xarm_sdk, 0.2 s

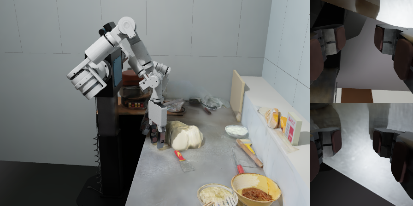R 373 -226 23, 0 1 -100, 56 -83 -1, 63. L 262 -67 31, -36 -22 -91, 34 -94 9, 60. Camera 520 -1774 871, -10 93 -34, 99 10 0
right.set_servo_cartesian([372.7, -225.9, 22.5, -179.5, -0.1, 34.2])
right.set_gripper_position(531)
left.set_servo_cartesian([262.2, -67.2, 30.6, 174.4, 24.3, 17.6])
left.set_gripper_position(500)

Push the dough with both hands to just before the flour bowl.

right.set_servo_cartesian([376.6, -223.2, 13.4, -179.6, 0.0, 34.2])
right.set_gripper_position(178)
left.set_servo_cartesian([268.3, -65.2, 21.9, 174.4, 24.3, 17.5])
left.set_gripper_position(169)
